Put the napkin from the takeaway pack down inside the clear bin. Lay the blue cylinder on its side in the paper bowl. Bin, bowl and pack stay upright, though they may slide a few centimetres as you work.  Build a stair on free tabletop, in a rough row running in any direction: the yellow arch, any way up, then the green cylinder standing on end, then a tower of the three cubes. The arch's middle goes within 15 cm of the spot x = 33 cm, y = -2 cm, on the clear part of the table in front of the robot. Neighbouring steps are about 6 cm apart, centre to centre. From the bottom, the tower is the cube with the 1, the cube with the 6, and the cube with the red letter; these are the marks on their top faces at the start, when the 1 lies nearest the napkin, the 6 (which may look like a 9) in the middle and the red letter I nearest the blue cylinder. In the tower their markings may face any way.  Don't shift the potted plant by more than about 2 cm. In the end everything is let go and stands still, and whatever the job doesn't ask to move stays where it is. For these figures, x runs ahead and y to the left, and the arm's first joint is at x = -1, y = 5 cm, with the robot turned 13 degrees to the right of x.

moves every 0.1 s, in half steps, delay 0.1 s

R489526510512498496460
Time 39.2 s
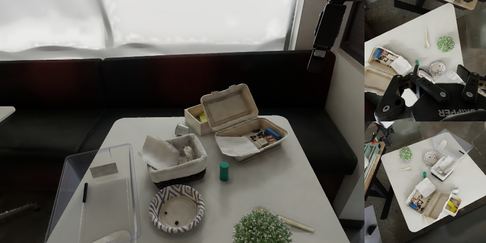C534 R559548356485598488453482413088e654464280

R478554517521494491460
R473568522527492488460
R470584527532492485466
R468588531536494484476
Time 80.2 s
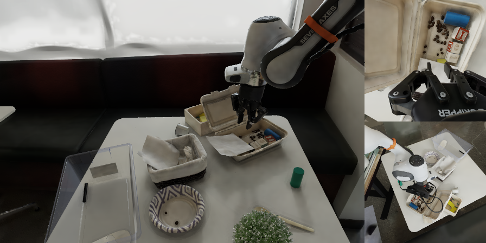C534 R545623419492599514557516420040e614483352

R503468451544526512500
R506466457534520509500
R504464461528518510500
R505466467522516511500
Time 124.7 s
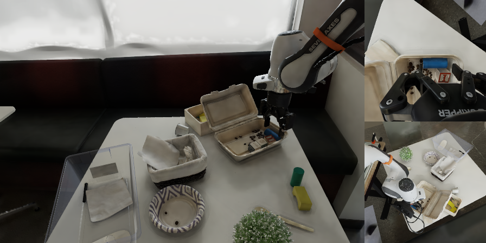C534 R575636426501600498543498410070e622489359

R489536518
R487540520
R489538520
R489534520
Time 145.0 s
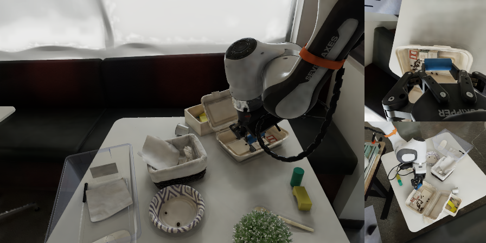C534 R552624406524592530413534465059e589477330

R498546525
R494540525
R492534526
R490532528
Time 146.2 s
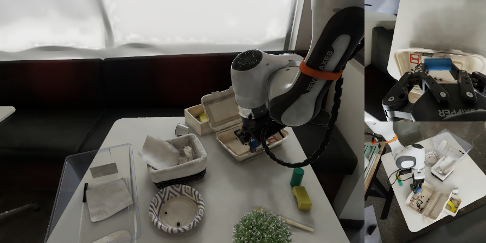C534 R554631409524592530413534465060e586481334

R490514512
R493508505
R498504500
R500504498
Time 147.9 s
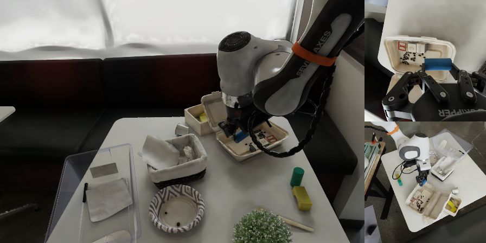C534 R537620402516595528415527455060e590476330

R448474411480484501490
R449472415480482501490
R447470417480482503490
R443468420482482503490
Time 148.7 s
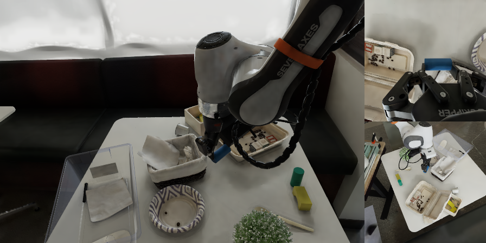C534 R516619380506599516422515440060e588476327

R436476425482482501490
R436482425480482501490
R434484425480480501490
R434494425480482501490
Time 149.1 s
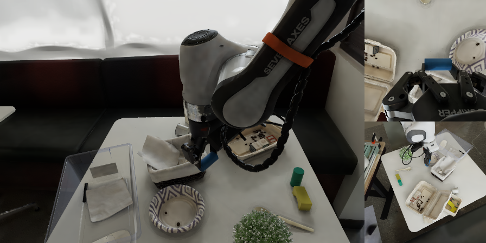C534 R506617370503599510426508433060e586477326

R432502425482482503490
R432508427482484501490
R439528432486486500490
R444544438488490498490
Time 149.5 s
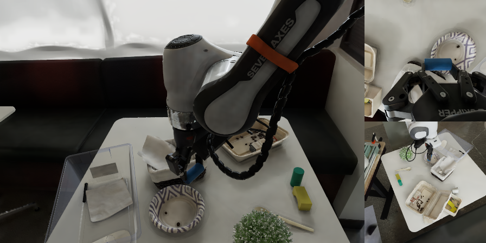C534 R496619360499600504430502428060e582480327

R449558441490492498490
R454566448493494497490e442548492
R460566460496496499490e446546492
R467558471
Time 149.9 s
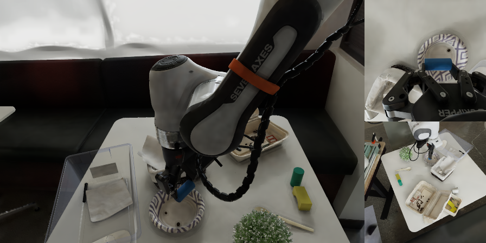C534 R490629353500600501433501426060e576487328

R475544480
R482532489
R487522494
R491516497
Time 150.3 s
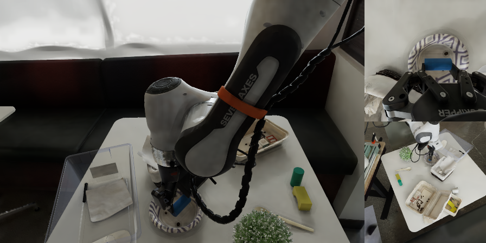C534 R488636351500600500433500425060e571492329

R493512497
R495510495
R495508495
R495508495
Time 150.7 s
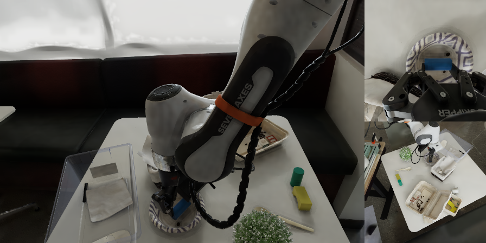C534 R488640352500600499433500426060e570494330

R495506495
R495502495
R495496495
R495496495
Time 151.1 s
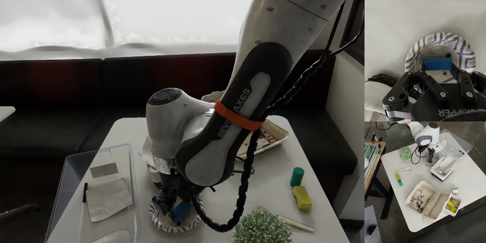C534 R488642351500600499433500426060e569496330

R495496495
R495496495
R495496495
R497496496
R499496496
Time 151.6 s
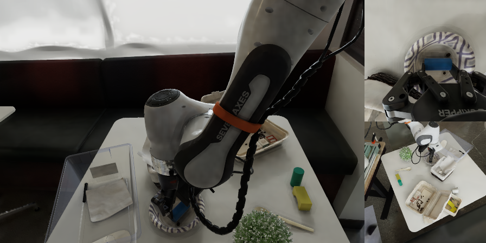C534 R487642351501600501434501425060e568496329

R502496498
R502496500
R504496501
R504496501
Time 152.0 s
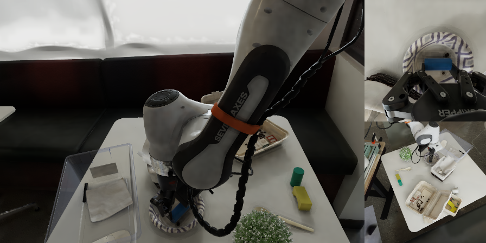C534 R487642351500600500433501426060e568496328

R502496502
R502496502
R502496502
R502496502
R502496502
R502496500
R502496500
R502496500
R502496500
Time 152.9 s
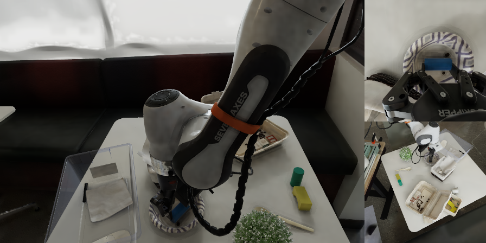C534 R487642351500600500433501426060e568496328

R504496499
R504498497
R504500497
R503500495
R503500495
R503500495498500500514
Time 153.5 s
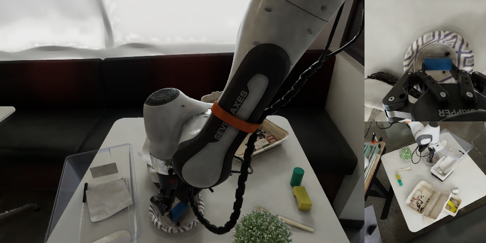C534 R486641351500600500433500426060e568495328

R503500495498500500512
R503498495498500500512
R504498497500500500506
R502452498
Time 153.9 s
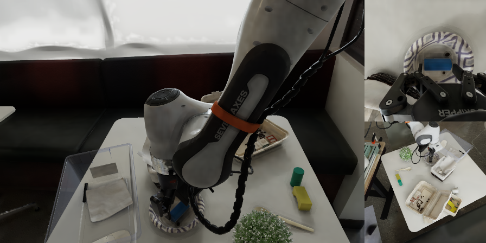C534 R487641351500600500433500426071e569494328

R502406500
R507366505
R516342510502502498500
R541372528505506495500
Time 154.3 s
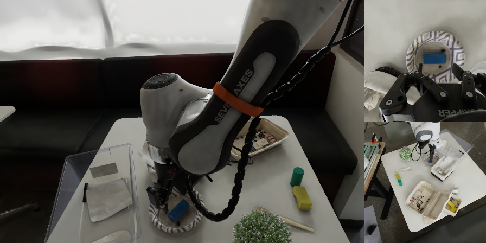C534 R486627352500600500433500426071e573488326

R563414543509510495500
R576454551511512492500
R584488560513516492500
R583504566515516492500
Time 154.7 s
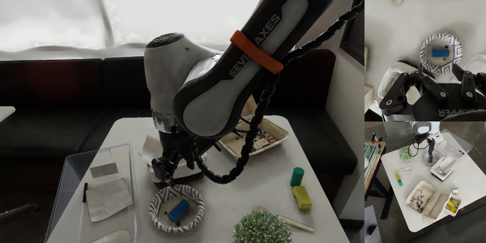C534 R494615358502600503430504429071e581479323

R579508571517518493500
R555506556516514496500
R551506557516514498500
R550506561518514499500
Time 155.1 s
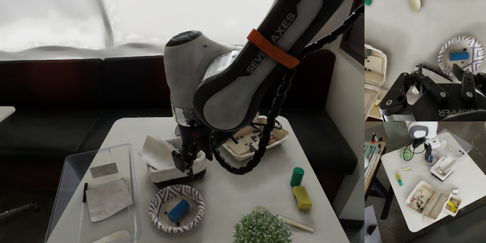C534 R505617365507600506426509433071e584477323

R559506572520516497500
R545504558518512499500
R545504560518512499500
R548504562520514499500
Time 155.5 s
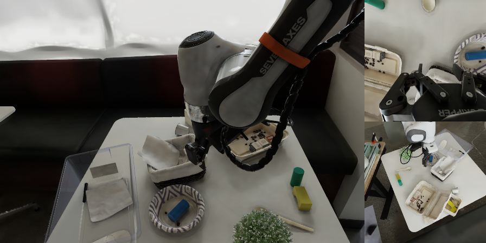C534 R514618373510599511423515438071e586476324

R557506570520516497500
R543504556518512499500
R543504558518512499500
R545504560520512499500
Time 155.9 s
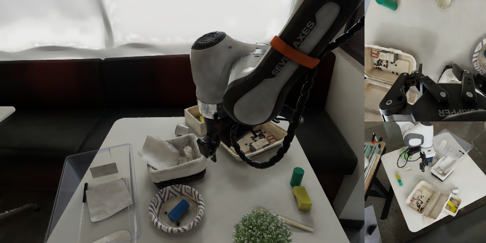C534 R524619382514598516419520445071e588475325

R555506569520514497500
R541504555518510499500
R541504557518510499500
R543504560518512499500
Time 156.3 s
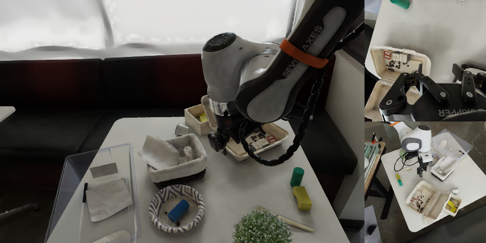C534 R532620389517596520417525451071e589475326

R553506569520514497500
R539504557518510499500e488506498
R539512557518510499500
R539520559518508497500
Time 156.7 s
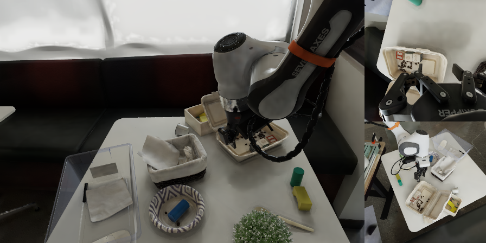C534 R542620397520595524414529458071e589475327

R542528563518508497500
R531528556516506498500
R522538551514504500500
R512542543510502500500
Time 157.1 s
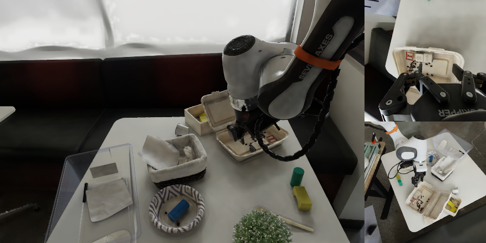C534 R549623403523593527413532463071e588477328

R506544540510500500500
R504542538508500501500
R500538538510498500500
R496532539510498500500
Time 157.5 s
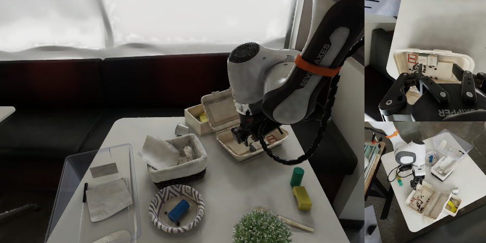C534 R553628405524593527413533463071e586479330

R494528539510498500500
R491526538508498501500
R492524540508498501500
R492524540508498501500
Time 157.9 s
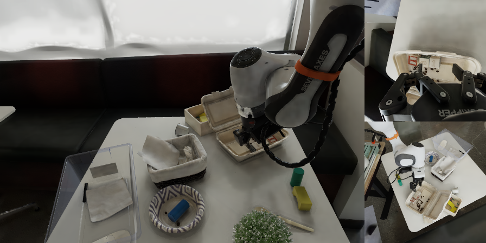C534 R554630406524593527413533464071e585480331

R490522538508498501500
R487518536508498501500
R485514533510496500500
R482512531510496500500
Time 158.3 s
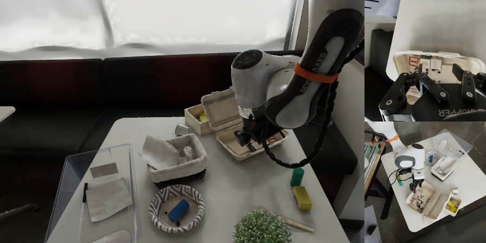C534 R555631407524593527413533464071e585481332

R482510531508496501500
R484510529508498501500
R486510526508498501500
R491510518
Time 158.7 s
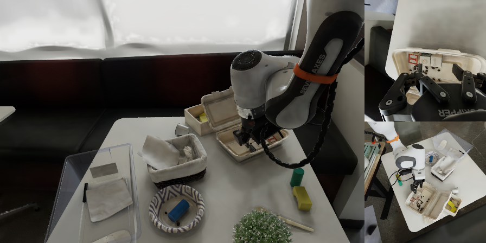C534 R554632409523593530413533464071e584482333

R495506509
R496502503
hold
R500494498
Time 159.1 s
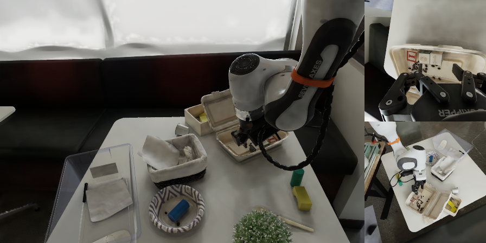C534 R553633411523592531413534464071e582484333

R502496498
R503496495
R503496495
R503496495
R503496495
R503496495
R503496495
R503496495
R503496495
R503496495
R503496495
R503498495
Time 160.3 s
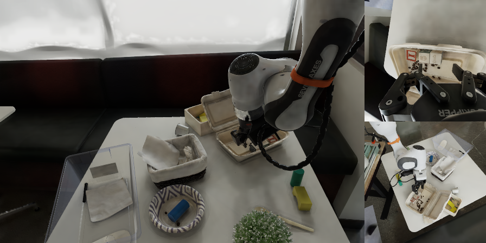C534 R553633411523592532413534464071e582484333

hold
hold
hold
hold
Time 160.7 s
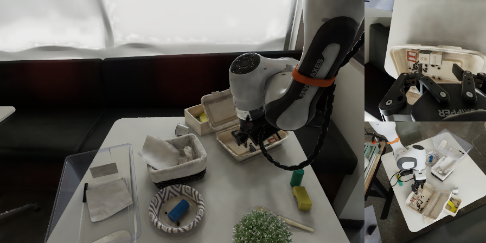C534 R553633410523592531413534464071e582483333

hold
R517490508502504490470
R534478513507508479470
R543476516509508478474
R537478517508506483484
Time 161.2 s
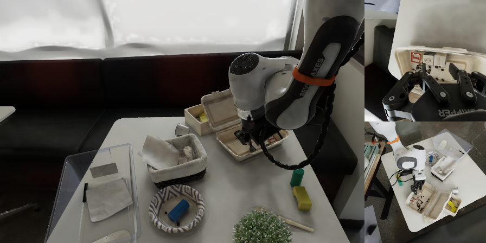C534 R558631411529590532415540467048e582483332

R529484518506504489494
R526490514505504491500
R524492513503502493500
R520494509503502493500
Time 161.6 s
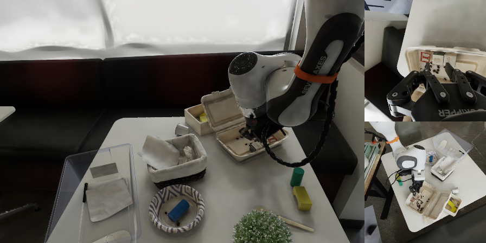C534 R562629413533588533416544469041e582482331

R519494507503502495500
R519494505
R517494504
R510494500
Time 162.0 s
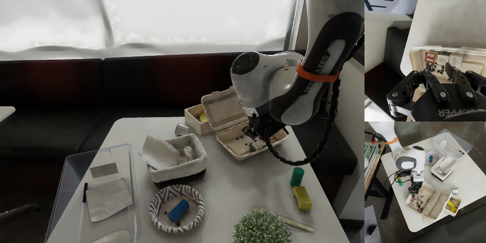C534 R564629414535588534416545469041e583482331

R504496499
hold
hold
hold
R500506500499500496500
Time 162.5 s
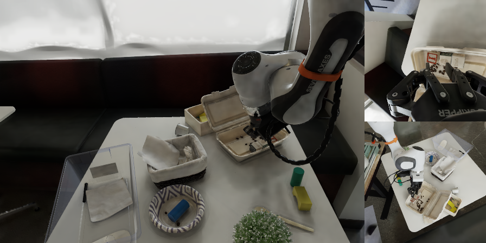C534 R565629414535587534416545470041e583482331

R500514500
R500516502
R500522502
R500528502
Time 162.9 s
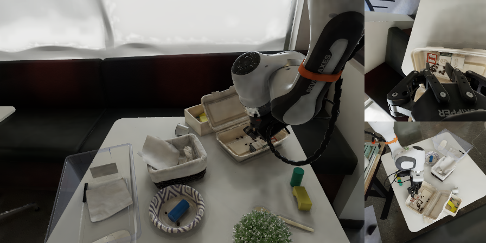C534 R565629414535587534416546470041e583482331

R498532502
R497534505
R495536507
R491534509
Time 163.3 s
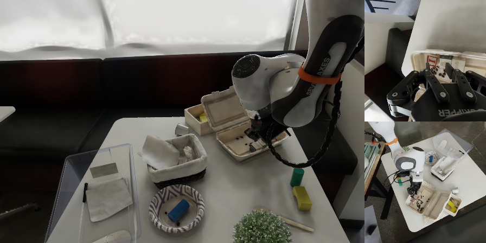C534 R566631413537587533417547470041e582483331

R489528510
R486524512
R484522515
R484520515
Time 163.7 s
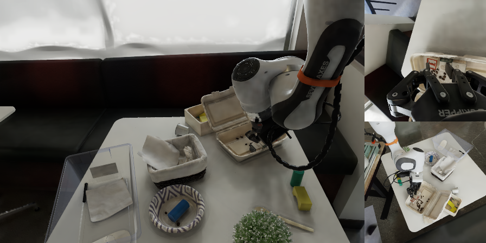C534 R567632412538587533417547470041e581484332

R484520517
R488518514
R491516509
R497510505
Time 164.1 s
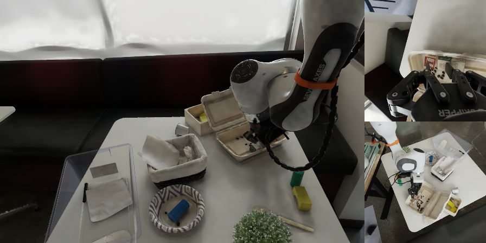C534 R565634414537587534417547469041e580485332

R498508502
R500508500
R500508500
R500508500
R498508500
R496508499
R493508497
R489508496
R481508493
R474508490
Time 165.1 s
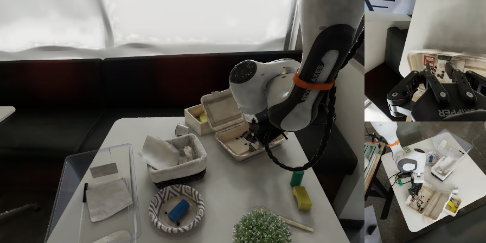C534 R564634414536587534417547469041e579486332

R468506487
R467506485
R480500487
R488494488
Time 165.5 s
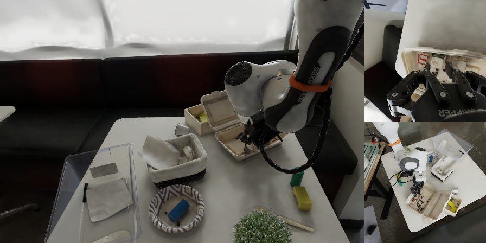C534 R559634413535587535417546468041e578486332

R498482488
R504468489498504498500
R506456489497506496500
R508446489497506496500
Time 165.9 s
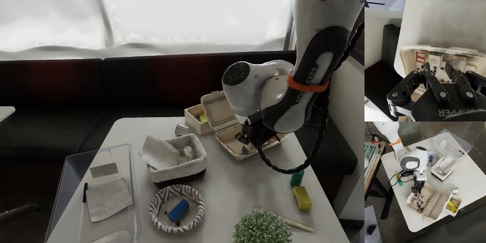C534 R558633414535587535417546468041e579486332

R499454482491502509500
R490468473483498523500
R484484464477496534500
R488492459474494540500
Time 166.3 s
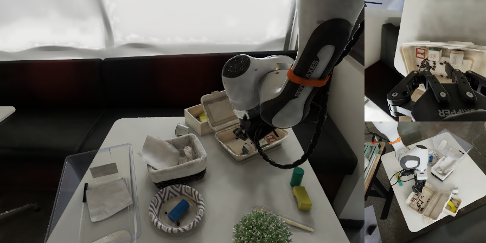C534 R555631414528590533414539467041e582484333

R499488466478494530500
R499486466480494527500
R493484467482492527500
R488484463482492527500
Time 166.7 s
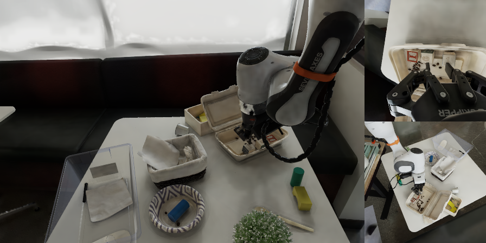C534 R553633412513596525410522463041e588483338

R491484467484492527500
R496484470486492526500
R496484472486492526500
R500482474487492522500
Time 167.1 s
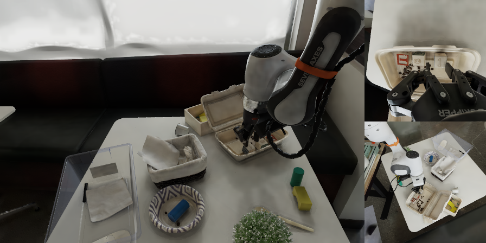C534 R550635409500598519409507460041e594483342

R505480477492494513500
R507478481495496507500
R507480481
R505480481
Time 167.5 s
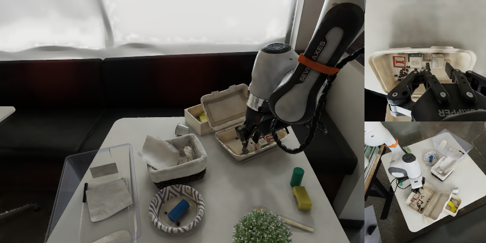C534 R549635409494599516409501459041e598483345

R509480482
R512480486
R512480488
R511482490
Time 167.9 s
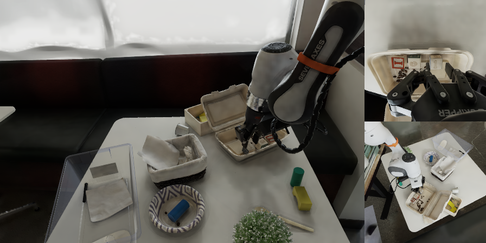C534 R549634408494599515409500459041e598482345

R507488493
R503494495
hold
R498504502
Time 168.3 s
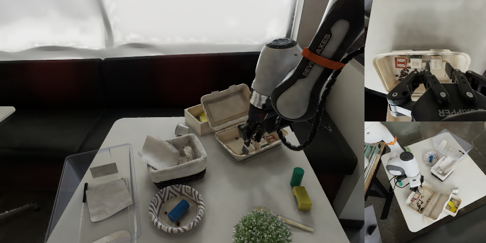C534 R550631406493599515409500458041e600480343

R498504502
R499504504
R499504504
R499504504
R496504503
R496504503
R496504503
R499504504
R499504504
R499504504
R499504504
R499504504
hold
